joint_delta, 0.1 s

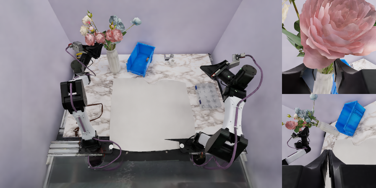R joints -27 66 57 2 -59 50, 340 -300 351, 85 52 -7, 24 -51 -83, 0. L joints 11 118 73 80 37 -37, 550 286 317, 76 -47 45, -61 -77 21, 28. Camera -165 45 970, 49 -2 -87, -2 -100 1

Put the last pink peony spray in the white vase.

L559395413448582511500
